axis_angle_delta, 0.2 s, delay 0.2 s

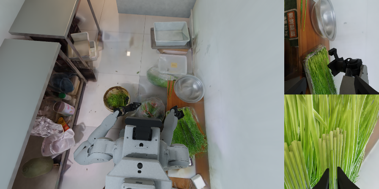R 336 -395 108, -3 -54 -84, 36 -79 49, 10. L 382 46 289, 47 -84 -28, -6 -34 94, 59. Camera 57 7 1490, 34 1 -94, 8 -100 1

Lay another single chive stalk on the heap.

right position: -0.2 -0.4 0.6; rotation: 0.30 -0.01 0.96 3.2; gripper: 1.8
left position: 0.0 0.0 0.0; gripper: 6.0
